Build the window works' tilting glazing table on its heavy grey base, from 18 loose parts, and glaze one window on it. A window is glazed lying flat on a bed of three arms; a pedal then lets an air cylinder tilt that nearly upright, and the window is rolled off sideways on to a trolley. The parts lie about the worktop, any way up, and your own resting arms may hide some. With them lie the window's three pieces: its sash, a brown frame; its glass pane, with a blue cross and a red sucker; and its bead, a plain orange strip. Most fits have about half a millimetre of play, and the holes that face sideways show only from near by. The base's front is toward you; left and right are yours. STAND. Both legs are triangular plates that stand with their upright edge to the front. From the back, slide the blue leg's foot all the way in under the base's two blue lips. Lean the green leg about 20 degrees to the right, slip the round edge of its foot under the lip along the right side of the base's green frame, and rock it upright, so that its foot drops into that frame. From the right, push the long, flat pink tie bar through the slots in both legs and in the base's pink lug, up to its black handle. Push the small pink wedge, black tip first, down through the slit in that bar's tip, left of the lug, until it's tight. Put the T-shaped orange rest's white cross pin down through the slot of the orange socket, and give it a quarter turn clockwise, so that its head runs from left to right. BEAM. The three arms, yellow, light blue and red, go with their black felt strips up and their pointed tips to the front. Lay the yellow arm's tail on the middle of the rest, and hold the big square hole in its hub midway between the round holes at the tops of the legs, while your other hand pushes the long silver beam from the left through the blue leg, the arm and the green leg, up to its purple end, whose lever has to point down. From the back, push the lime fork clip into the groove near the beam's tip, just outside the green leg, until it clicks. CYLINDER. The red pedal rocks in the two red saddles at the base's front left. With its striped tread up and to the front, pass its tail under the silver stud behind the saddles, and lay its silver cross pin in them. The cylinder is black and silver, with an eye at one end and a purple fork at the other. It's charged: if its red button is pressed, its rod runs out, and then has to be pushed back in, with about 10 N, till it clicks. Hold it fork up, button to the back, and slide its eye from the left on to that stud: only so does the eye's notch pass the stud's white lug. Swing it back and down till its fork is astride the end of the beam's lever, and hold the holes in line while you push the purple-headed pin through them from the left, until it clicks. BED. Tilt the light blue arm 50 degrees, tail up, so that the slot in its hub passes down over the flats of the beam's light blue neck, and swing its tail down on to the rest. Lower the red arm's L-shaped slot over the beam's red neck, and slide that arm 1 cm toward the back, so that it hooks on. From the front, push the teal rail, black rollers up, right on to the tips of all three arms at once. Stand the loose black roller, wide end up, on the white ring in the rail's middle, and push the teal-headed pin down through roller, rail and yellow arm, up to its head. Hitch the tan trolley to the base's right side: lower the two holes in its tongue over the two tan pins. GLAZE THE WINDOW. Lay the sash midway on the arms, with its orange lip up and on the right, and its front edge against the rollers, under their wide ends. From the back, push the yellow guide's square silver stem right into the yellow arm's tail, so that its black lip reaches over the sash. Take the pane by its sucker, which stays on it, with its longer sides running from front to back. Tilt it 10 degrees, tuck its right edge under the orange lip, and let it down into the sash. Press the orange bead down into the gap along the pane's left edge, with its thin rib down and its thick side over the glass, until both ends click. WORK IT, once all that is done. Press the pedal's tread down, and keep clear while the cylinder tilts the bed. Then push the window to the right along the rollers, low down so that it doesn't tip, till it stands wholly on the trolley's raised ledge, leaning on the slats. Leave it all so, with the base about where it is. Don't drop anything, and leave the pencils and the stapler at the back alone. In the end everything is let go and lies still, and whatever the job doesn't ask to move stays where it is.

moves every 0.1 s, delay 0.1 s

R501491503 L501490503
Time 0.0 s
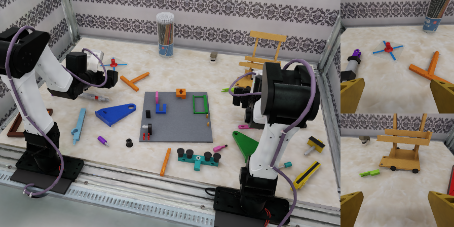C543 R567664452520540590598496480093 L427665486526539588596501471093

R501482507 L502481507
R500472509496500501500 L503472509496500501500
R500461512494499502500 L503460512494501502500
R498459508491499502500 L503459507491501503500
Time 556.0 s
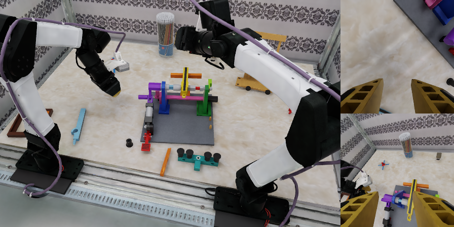C543 R509605445471544585594528518048 L441667455532595505564483425038

R547514492484506485500 L471508490494481509500
R548514489484506485500 L471507490494481508500
R548516487483506486500 L471507489494481508500
R547519486482506486500 L471507488494481508500
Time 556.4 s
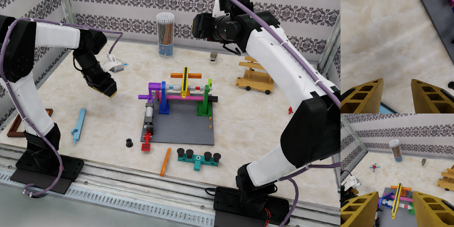C543 R522596446479546586597518513048 L435668455526596506576483437038

R548520484481506487500 L472507487494481509500
R547520482481505487500 L471507487494481509500
R546523482480505488500 L471507487494481509500
R545527479478505488500 L471507486494481509500
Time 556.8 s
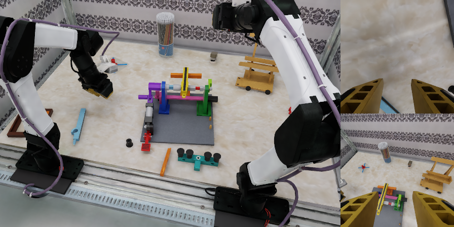C543 R536589443489548587599508508048 L431670454521598506586484451038

R545530477477505489500 L471507486494480509500
R543532477476505490500 L472506485495481509500
R543536475475505491500 L471506485495481509500
R542538473474504493500 L471505484495482509500
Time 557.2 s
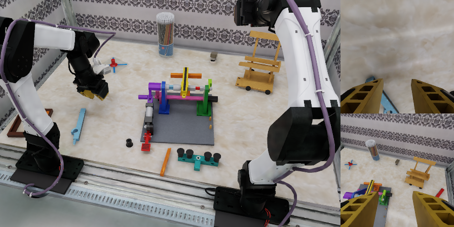C543 R547585439498552586600498504048 L426671453517598505593486465038

R540539471473504494500 L472505485495482509500
R538544469473505496500 L473505484495483508500
R535549468472505499500 L475505484495485508500
R533552467472506501500 L476505484495486508500
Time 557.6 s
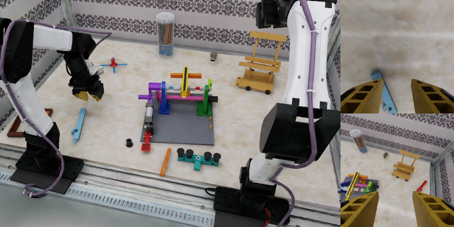C543 R562586431509560580599487499048 L421672452511599504598490481038

R526557467472505504500 L478504484496488508500
R520563467471505507500 L479504483496489507500
R515566469472505509500 L479503483496490507500
R508574468471505512500 L480503484496490507500
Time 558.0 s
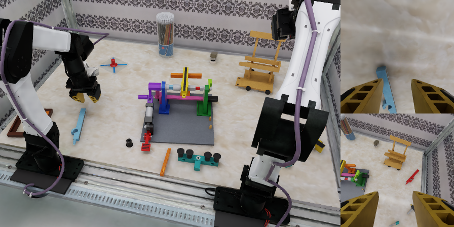C543 R571593425514568572599484496048 L418673451509600504599492491038

R501576466472505513500 L480503485496490507500
R497565469475504513500 L482503484496492507500
R494560470477504512500 L482503484496493506500
R494555472479504512500 L483502484496493506500
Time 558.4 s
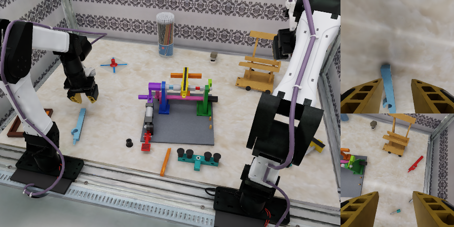C543 R572605421512577563599487497048 L417674451507600503600494497038

R493552474480505511500 L484502484496494506500
R494547475481505511500 L484502485496495506500
R494544477482505510500 L485502485497495506500
R494543477482505510500 L485502485497495506500
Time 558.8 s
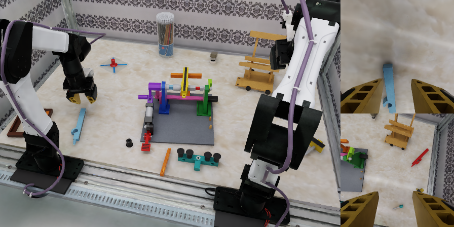C543 R571612418509581558600490498048 L416674451506600503600494500038

R494541478483505510500 L486502485497496506500
R494538479483505509500 L486501486497497505500
R494537479484505509500 L487501486497497505500
R495534480484505509500 L487501486497498505500
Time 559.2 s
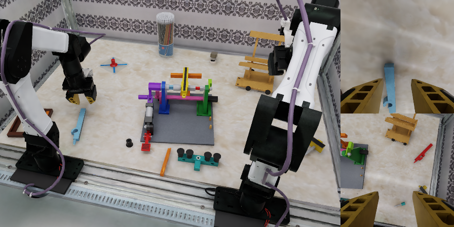C543 R570616417507583555600492498048 L415674450504600503600496502038

R495535479484505508500 L490501488497498504500
R495535480484505508500 L493501492498499503500
R495535479484505509500 L496501495
R496532481485505508500 L498500498
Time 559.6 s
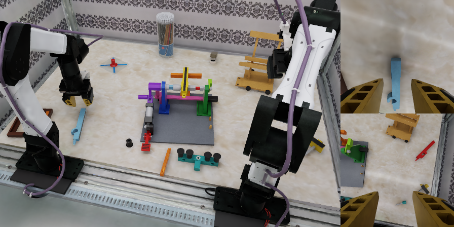C543 R570618416507584553600493498048 L412674447501600500600499504038

R496529482486505508500
R496528482486505507500
R496528482486505507500
R496528482486505507500
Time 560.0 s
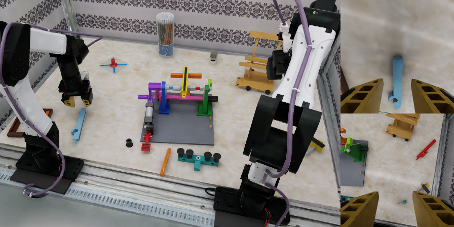C543 R570619416506585552600494498048 L412674447500600500600500504038

R497524483488505507500
R497518485489505505500
R497513487491504504500
R499510490493503503500
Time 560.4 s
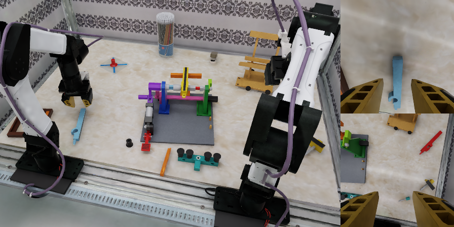C543 R568623413504588546600498496048 L412674447500600500600500504038

R500507493495502502500
R500504496497500501500
hold
hold
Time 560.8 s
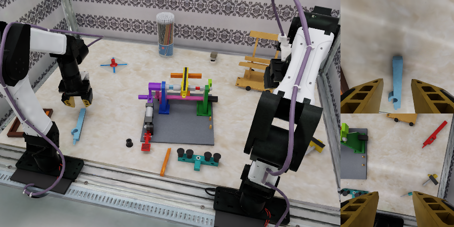C543 R568625412502591542600500495048 L412674447500600500600500504038

hold
hold
hold
hold
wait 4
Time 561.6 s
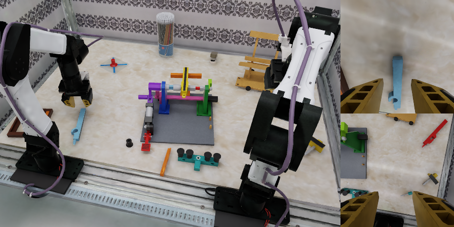C543 R568625411502591542600500495048 L412674447500600500600500504039

L501505501
L501510501500500501500
L501514502500500502500
L501518503501500503500
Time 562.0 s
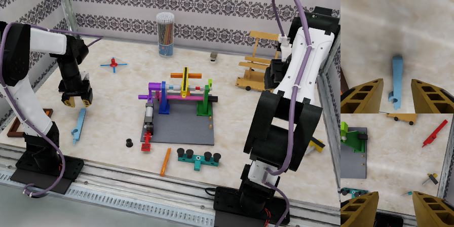C543 R568625411502591542600500495048 L412675447500600500600500504039

L501519503500500503500
L500520503500500503500
L501520502
L501519501
